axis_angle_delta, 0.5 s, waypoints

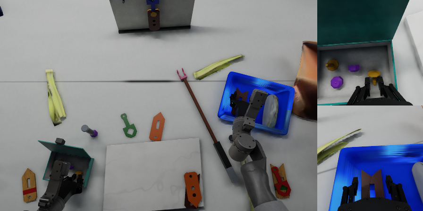R 753 -301 41, 84 -26 -47, -30 -96 0, 56. L 439 324 22, 52 -8 -85, -16 -99 -1, 17. Camera 451 8 864, 30 3 -95, 2 -100 -2

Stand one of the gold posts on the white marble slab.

right position: -1.8 0.7 3.1; rotation: 0.02 0.94 0.34 3.3; gripper: 5.6
left position: 0.0 -0.1 -0.3; rotation: -0.96 0.07 -0.27 0.3; gripper: 0.0
